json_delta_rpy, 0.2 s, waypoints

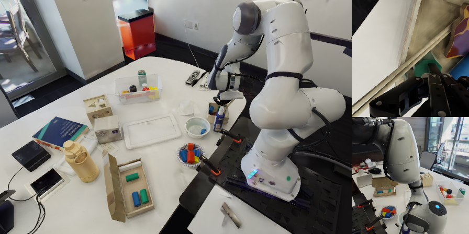R 352 -394 56, 1 1 -100, 71 70 1, 0. Camera 34 516 904, 42 -55 -72, -80 -61 0

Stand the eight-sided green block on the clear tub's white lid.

{"arm": {"position": {"x": 9.4, "y": 12.1, "z": -1.2}, "rotation": {"roll": -0.1, "pitch": 0.9, "yaw": -1.3}}}
